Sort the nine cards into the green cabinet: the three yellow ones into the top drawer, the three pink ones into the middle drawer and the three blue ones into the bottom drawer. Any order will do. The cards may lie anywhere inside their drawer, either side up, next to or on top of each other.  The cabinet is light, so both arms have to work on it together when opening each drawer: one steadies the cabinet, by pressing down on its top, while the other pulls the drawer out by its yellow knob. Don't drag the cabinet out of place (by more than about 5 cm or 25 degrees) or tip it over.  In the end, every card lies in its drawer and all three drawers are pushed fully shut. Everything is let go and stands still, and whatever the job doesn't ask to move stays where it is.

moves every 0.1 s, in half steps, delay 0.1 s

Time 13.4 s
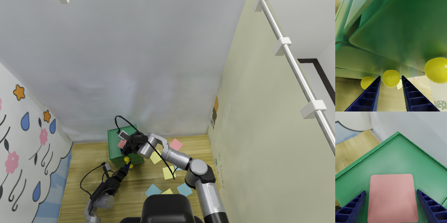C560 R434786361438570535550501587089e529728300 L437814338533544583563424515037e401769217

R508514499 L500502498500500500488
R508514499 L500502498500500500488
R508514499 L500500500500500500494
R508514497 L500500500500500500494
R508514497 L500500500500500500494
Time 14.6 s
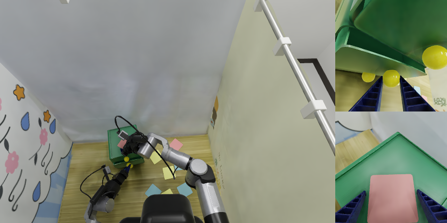C560 R434786361438570535550501587089e529727300 L438814333533544583563424515030e401767212

R508514497 L508502459
R508514497 L508502457
R508514497 L512500441
R508514499e506490505 L508500457
R508514499e506490505 L507502465
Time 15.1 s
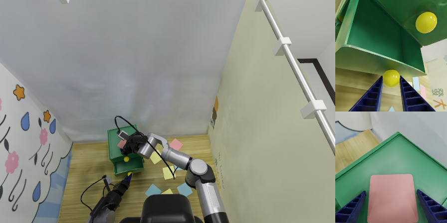C560 R433786361438570535550501587089e529727300 L441814320533544583563424515030e403762200

R510514499 L508500461
R510514497 L508500459
R510514497 L504502476
R508514497 L504502482
R508514499 L504500480
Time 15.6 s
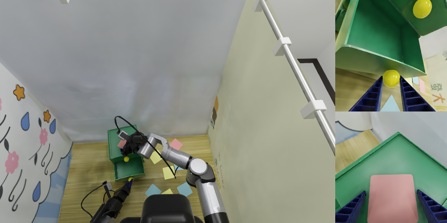C560 R433786361438570535550501587090e529725300 L443814312533544583563424515030e403758194

R508514499 L504500478
R508514499 L504502482
R508514497e506492503 L501502486
R508514497e506490503 L501500488
R510514497 L503500488
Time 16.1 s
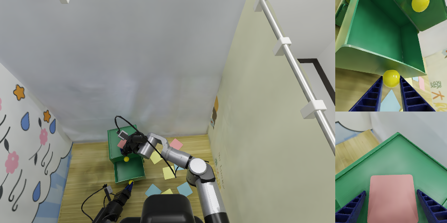C560 R433786361438570535550501587090e529725301 L443814308533544583563424515030e402755191

R510514497 L503502488
R510514497 L503502488
R510514497 L501500492
R510514497498500498473 L501500494498502500523
R508514499498500498473 L500502498498500500523
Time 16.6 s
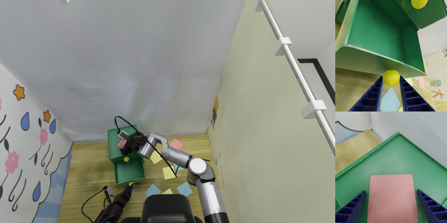C560 R433786361438570535550501587084e529724301 L444814305533544583564424515034e402754190

R508514499498500498484 L500500500500500500515
R508514499498500498486
R508514497498500498486
R508514497498502498486
R508514497
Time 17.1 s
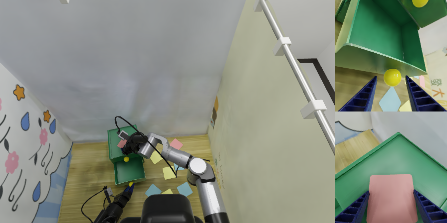C560 R433786361437570535549501587077e529724301 L444814305533545583564425515052e402753190

R508514497
R508514497
R508514497
R508514497
R508514497
R508514497
R508514497
R508514497
R508492497498500498506 L506498476
R508472497 L511500453
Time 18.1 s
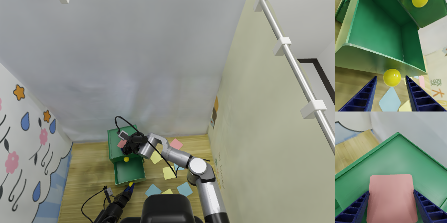C560 R434786361438570535550501587077e530723301 L444814305533544583564424515052e401752190

R507458491 L499502446
R506456482 L485500450
R518472460 L465496465
R524482440 L450498475
R522494442498496498500 L453498485
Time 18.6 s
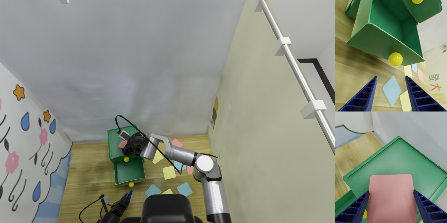C560 R437777356438570536551501586077e537719303 L440812294534544583563424515052e393741188

R522502440 L455500488
R528502436 L449498491
R526506434 L450500493
R524510434496496498500 L452500493
R527514432496496498500 L450498493
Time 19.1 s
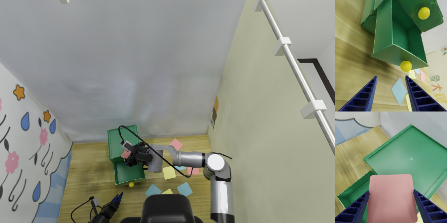C560 R443776340438571534550502587077e548717303 L427811293534544583563424515052e380730196

R523512444e529520495 L458500494
R519520444494496497500e521524494 L468500495
R518526437492496495500 L470500495
R514518459496498496500 L480502496
R504530478495496493500 L492504495
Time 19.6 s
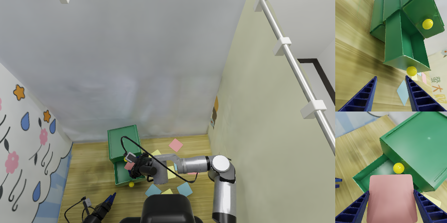C560 R448780326439574530547503588077e553721303 L418810292533544583563424515052e374723202

R497546488491496491500 L498502496
R489562493491494489500
R484566502493494489500
R483566508493498493500
R483562508494500495500e471540491
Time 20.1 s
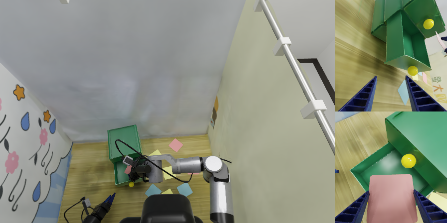C560 R445793324444580523543505590077e546724302 L418810292533545583563424515052e374723202

R487558509e475542490
R485552509
R487546511
R489544507
R495528506
